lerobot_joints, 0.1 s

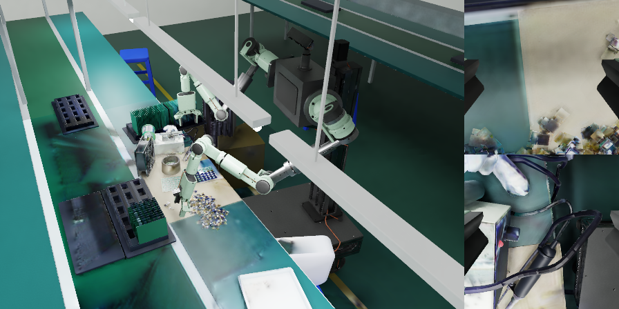R joints 136 -97 -42 -110 -43 138 38, 402 -461 104, -1 -2 -100, -100 0 1, 75. L joints 34 101 -69 -65 -11 98 -44, 619 168 48, 30 -5 -95, 1 -100 5, 75. Camera 867 1535 1282, -28 -78 -56, -94 34 0
{"right_j1.pos": 136.5, "right_j2.pos": -97.1, "right_j3.pos": -42.4, "right_j4.pos": -110.4, "right_j5.pos": -43.1, "right_j6.pos": 137.8, "right_j7.pos": 37.6, "right_grip.pos": 100, "left_j1.pos": 34.4, "left_j2.pos": 101.4, "left_j3.pos": -68.6, "left_j4.pos": -65.4, "left_j5.pos": -11.2, "left_j6.pos": 98.3, "left_j7.pos": -44.2, "left_grip.pos": 100}

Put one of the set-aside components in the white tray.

{"right_j1.pos": 136.5, "right_j2.pos": -97.1, "right_j3.pos": -42.4, "right_j4.pos": -110.4, "right_j5.pos": -43.1, "right_j6.pos": 137.8, "right_j7.pos": 37.6, "right_grip.pos": 100, "left_j1.pos": 31.0, "left_j2.pos": 105.9, "left_j3.pos": -64.0, "left_j4.pos": -56.2, "left_j5.pos": -6.9, "left_j6.pos": 88.9, "left_j7.pos": -46.1, "left_grip.pos": 100}
